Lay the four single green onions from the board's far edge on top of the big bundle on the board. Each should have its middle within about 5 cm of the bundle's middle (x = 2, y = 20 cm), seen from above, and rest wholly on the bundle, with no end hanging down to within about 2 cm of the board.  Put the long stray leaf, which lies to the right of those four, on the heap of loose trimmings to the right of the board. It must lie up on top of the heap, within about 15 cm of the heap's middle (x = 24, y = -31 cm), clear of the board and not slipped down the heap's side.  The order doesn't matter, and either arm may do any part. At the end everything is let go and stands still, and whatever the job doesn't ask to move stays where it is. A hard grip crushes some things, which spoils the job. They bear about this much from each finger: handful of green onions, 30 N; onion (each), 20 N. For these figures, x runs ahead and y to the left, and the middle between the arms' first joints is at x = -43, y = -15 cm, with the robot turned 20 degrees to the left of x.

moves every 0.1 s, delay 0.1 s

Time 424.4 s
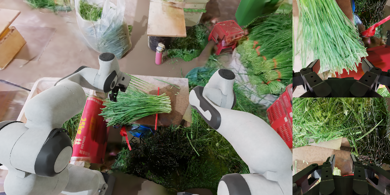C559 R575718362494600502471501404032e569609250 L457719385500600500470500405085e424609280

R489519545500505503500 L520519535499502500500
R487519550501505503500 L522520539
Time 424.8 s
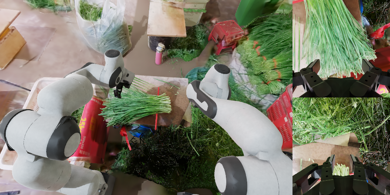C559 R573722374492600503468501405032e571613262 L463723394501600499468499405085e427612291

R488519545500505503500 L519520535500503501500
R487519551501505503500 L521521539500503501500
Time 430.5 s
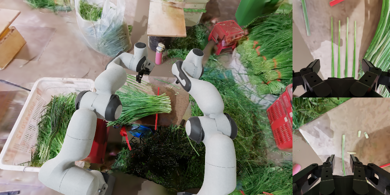C559 R557757439481598510451499413032e570674314 L491759445500600499455500410085e446665338

R471521514508498511500 L508520492
R475530517510497513500 L509524494
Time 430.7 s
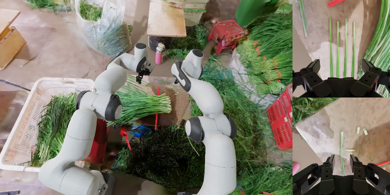C559 R552759440476596512450498413032e570675315 L492761444500600498455498411085e446665338

R483533517510497512500 L509524498502500500500
R491533517510497512500 L509524500
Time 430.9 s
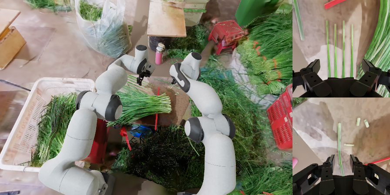C559 R549762441471595514451498413032e570677315 L492763442500600497454498411085e447665338

R495528516509498510500 L508522502503499500500
R498518515508498508500 L506517504503499500500
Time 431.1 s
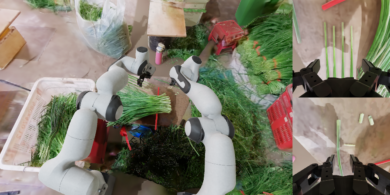C559 R547768442465592516452497412032e571681315 L493767441500600497454498411085e447666338

R500511513507498505500 L505516505503499500500
R501506511506499503500 L505516506503499500500
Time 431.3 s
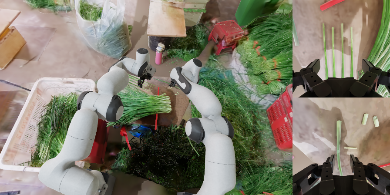C559 R547771442463591517453497412032e571683316 L494769441500600497453497412085e447667339

R501504510505499502500 L505516506503499500500
R501505509504499501500 L505517506503498500500
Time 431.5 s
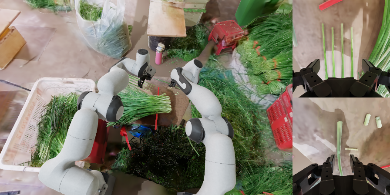C559 R547772443462591518453497412032e571684316 L494770441500600497453497412085e447667339

R501506508504499501500 L505517506503498500500
R502507507504499501500 L505516506503498500500
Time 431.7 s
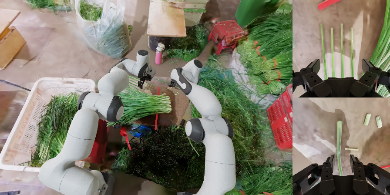C559 R546772443462591518453497412032e571684316 L494772440500600497453497412085e448668339

R502508506503499501500 L505516507503498500500
R502506507504499501500 L505513507504498500500
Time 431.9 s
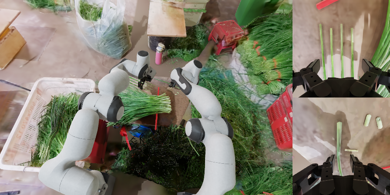C559 R546773442462591517453497412032e571684316 L494773440500600497453497412085e448669339

R502505507504499501500 L505510508504498500500
R502505507504499501500 L504507508503498500500
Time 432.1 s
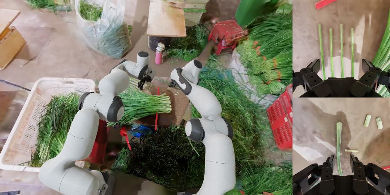C559 R546773442462591517453497412032e571684316 L494774440500600497453498412085e448669339

R502505507504499501500 L504506507503498500500
R502505507504499501500 L503505507503498500500
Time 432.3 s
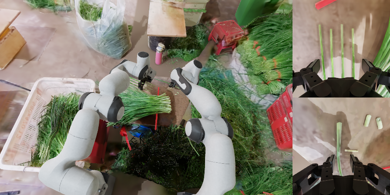C559 R546773442462591517453497412032e571684316 L495774440500600497453498412085e448670339

R502505507504499501500 L503505507503498500500
R501505507503499501500 L503505506503498500500
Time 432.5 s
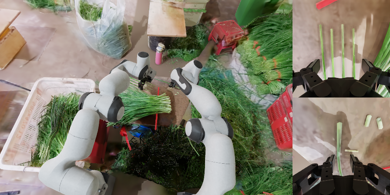C559 R547773443462591518453498412032e572685316 L495775441501600498453499412085e448670339

R501505506 L502504505
R500504504 L501503504
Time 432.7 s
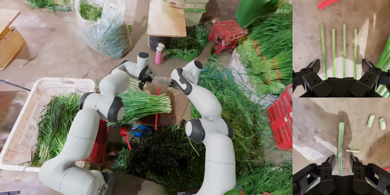C559 R547773443461590519453498412032e572685316 L495775441501600499454500411085e448670339

R500504503 L500501503
R500504502 L499499503
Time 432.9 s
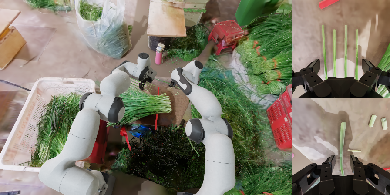C559 R547773444461590519453499412032e572686316 L496776441500600500454500411085e449671339

R499504501 L499498502
R499504501
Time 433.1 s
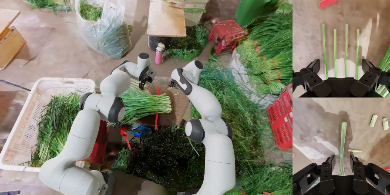C559 R547773444461590520453499412032e572686316 L495776442500600501454501411085e449671339

R499504500
R499504500
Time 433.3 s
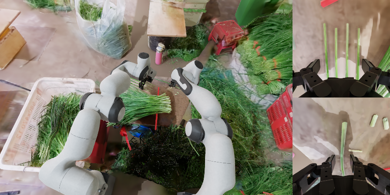C559 R547773444461590520453499412032e572687316 L495776442500600501455501411085e449671339

R499504500
R499502501 L500503498
R499500501 L499506497
L499507497
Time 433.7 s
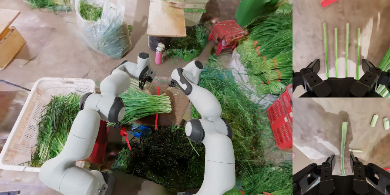C559 R547773445461590520453499412032e572687316 L495776442500600501455501411085e449671339

R499499500 L500508498
R498501500 L500506499499500500494
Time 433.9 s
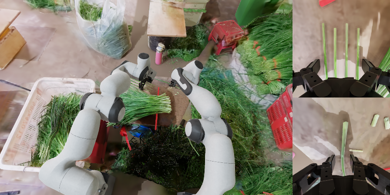C559 R547773445461590520453499412032e572687316 L495777442500600500455500411085e449671339

R498501500 L501503500500500500494
R497502500501500499468 L501502501500500500486
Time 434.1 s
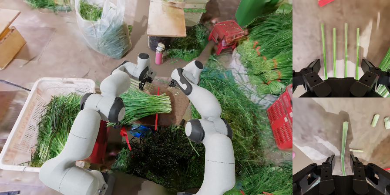C559 R547773445461590520453499412032e572687316 L495776442500600500455500411079e449672339

R497502500500500499468 L501502501500500499490
R498502500500500499471 L501501502500500499481
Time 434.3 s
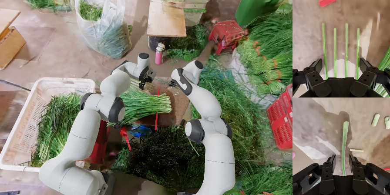C559 R547773445461590521453500412020e572687316 L495776442500600500455500411069e449672339

R497502499500499499481 L501502501501500499488
R498503499500499499489 L501501502501500499477
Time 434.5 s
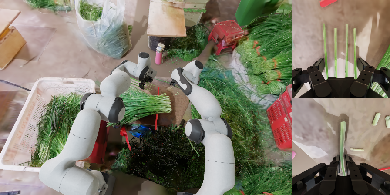C559 R547772445460589521453500412007e572687316 L495775442500600500455500411063e449671339

R499501498 L501502502501500499486
R499501498 L501502501501500499474
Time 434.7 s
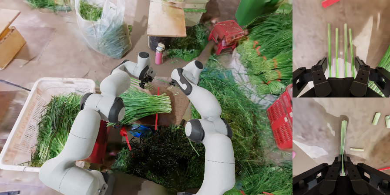C559 R547773445460589521453500412004e572687316 L495775442500600500455500411049e449671339

R499501498 L501503502501500499483
R499501498 L501502501501500499490
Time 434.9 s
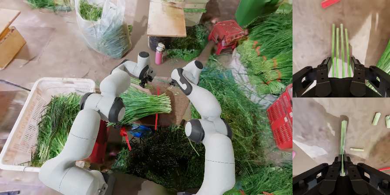C559 R547773445460589521453500412004e572687316 L495774442500600500455500411033e449671339

R498503498 L501504501
R498495498 L501496500
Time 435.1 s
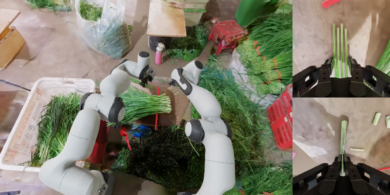C559 R547773445460589521453500412004e572687316 L495774442500600500455500411032e449671339

R498487498 L501488500
R497468498 L501467500
R497449499 L500448499
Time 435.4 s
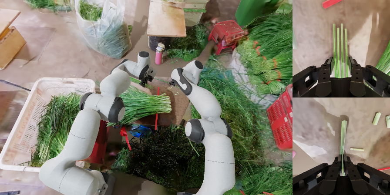C559 R547772446460589521453500412004e572687316 L496773443500600501455501411032e449670339

R497452497 L500452497
R497463494 L498465494
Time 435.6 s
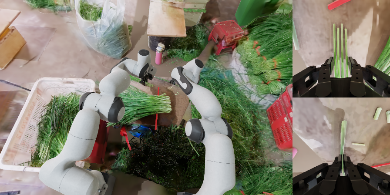C559 R546767447460589523453502412004e572685316 L496768444501600502455503411032e449669339

R497481489496500499496 L497484490
R498494487495500499496 L497499489
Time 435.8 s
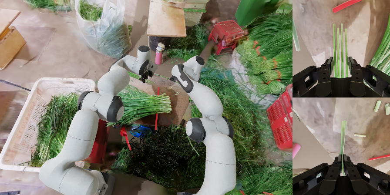C559 R546761448460588525454504411004e572682316 L496761446501600504455504411032e448666338

R500500500500500500496 L500500500500500500500
R500500500 L500500500
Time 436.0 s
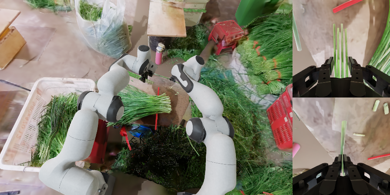C559 R546762448460589524454503411004e572682316 L496762445501600503455503411032e448665338

R500497501 L500498501
R500496501
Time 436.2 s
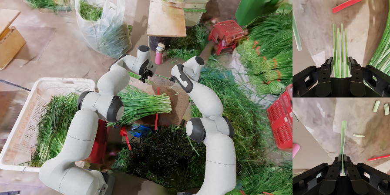C559 R546763448461589525454504411004e572682316 L496762445501600503455503411032e448666338

R499495500
R499494500
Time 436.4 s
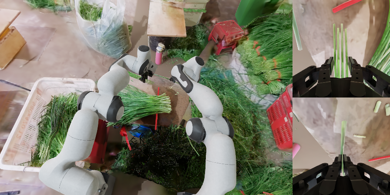C559 R546763448461588525454504411004e572682316 L496762445501600503455503411032e448666338

R499494500
R499494500
R500494500
R500495499
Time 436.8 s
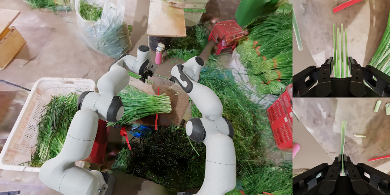C559 R546763448460588525454504411004e572682316 L496762445501600504455504411032e448666338

R500495499
R500496498
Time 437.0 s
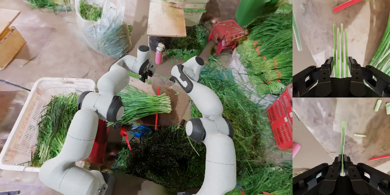C559 R546763449460588525454504411004e572682316 L496762445501600504455504411032e448666338

R500497498
R500498498
